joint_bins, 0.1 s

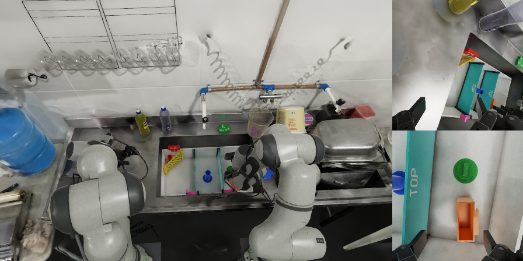R joints -4 36 4 -141 -35 177 25, 426 -247 -86, 1 0 -100, 14 -99 0, 87. L joints 85 -15 -71 -148 -71 128 43, 461 313 164, 31 -51 -80, 32 -74 60, 79. Camera -122 16 1250, 56 -3 -83, -5 -100 0

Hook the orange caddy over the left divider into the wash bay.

128 129 128 129 128 127 127 252 128 128 128 128 128 128 128 231
